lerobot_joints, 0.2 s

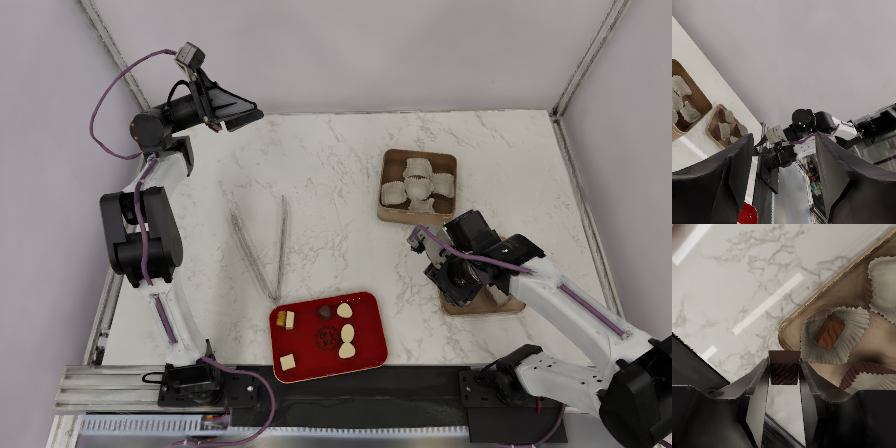R joints 29 64 44 -51 -7 -20, 175 -192 95, 23 29 -93, 78 -63 0, 24. L joints 8 119 88 83 78 -113, 443 194 353, 26 -95 18, -50 3 87, 51. Camera -160 11 969, 49 3 -87, 1 -100 -3
{"right_j1.pos": 29.2, "right_j2.pos": 63.9, "right_j3.pos": 44.5, "right_j4.pos": -50.5, "right_j5.pos": -7.3, "right_j6.pos": -19.6, "right_grip.pos": 28, "left_j1.pos": 7.8, "left_j2.pos": 119.3, "left_j3.pos": 88.4, "left_j4.pos": 83.5, "left_j5.pos": 77.9, "left_j6.pos": -113.4, "left_grip.pos": 59}

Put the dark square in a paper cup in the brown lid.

{"right_j1.pos": 10.8, "right_j2.pos": 64.9, "right_j3.pos": 44.9, "right_j4.pos": -52.4, "right_j5.pos": -11.2, "right_j6.pos": -32.1, "right_grip.pos": 20, "left_j1.pos": 7.8, "left_j2.pos": 119.3, "left_j3.pos": 88.4, "left_j4.pos": 83.5, "left_j5.pos": 77.9, "left_j6.pos": -113.4, "left_grip.pos": 60}
